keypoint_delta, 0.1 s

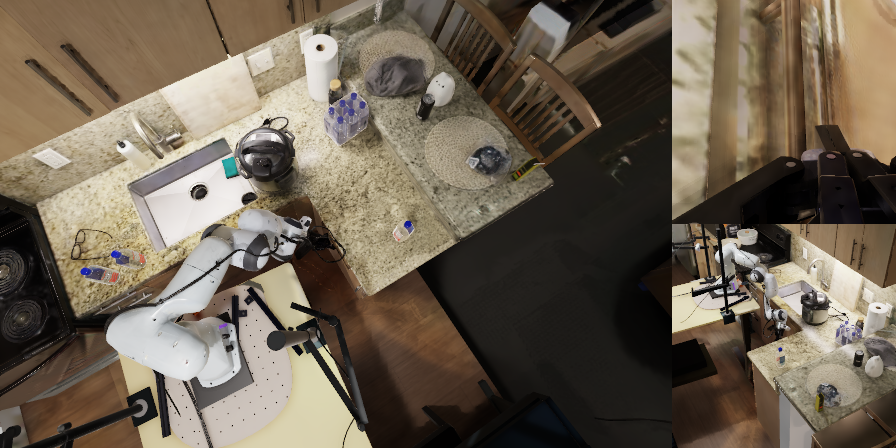R -13 1550 365, 81 55 -19, -59 74 -34, 0. Camera 1458, 0 96 30, 100 0 0

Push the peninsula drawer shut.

R508498505503495504498502501
